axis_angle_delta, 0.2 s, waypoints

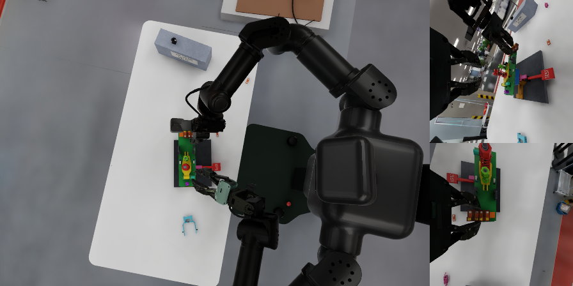R 492 -76 109, 33 7 -94, 23 -97 1, 36. L 430 94 237, 87 -18 -46, 4 95 -30, 30. Camera 368 57 1193, 2 -11 -99, -98 -22 1

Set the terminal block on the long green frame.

right position: 0.0 -0.1 -0.1; rotation: -0.50 0.59 0.63 0.3; gripper: 0.0
left position: 0.0 0.0 0.0; gripper: 3.0
